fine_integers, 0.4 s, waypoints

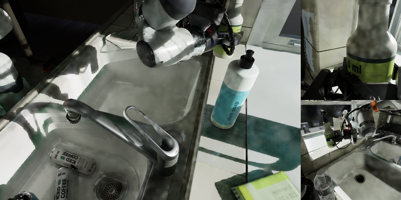R 801 266 199, 58 81 -11, 81 -57 10, 67. Camera 744 -413 515, -21 67 -71, 95 31 1
80097,26600,19898,-17370,-9986,-16331,6693

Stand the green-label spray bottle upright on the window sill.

83635,27614,18802,-17117,-8468,-16824,2688
